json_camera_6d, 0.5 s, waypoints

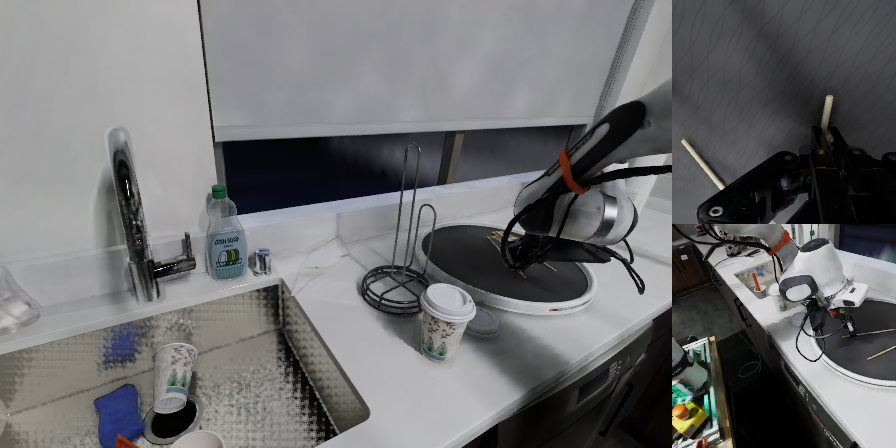R 471 109 835, -4 69 72, -100 -5 -2, 3. Camera 462, 4 -91 -41
{"arm": {"position": [0.471, 0.109, 0.835], "rotation": [-0.023, 0.725, -0.689, -0.999, -0.047, -0.016], "gripper": 0.003}}

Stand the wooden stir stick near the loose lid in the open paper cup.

{"arm": {"position": [0.474, 0.060, 0.813], "rotation": [-0.021, 0.720, -0.693, -0.999, -0.039, -0.010], "gripper": 0.000}}
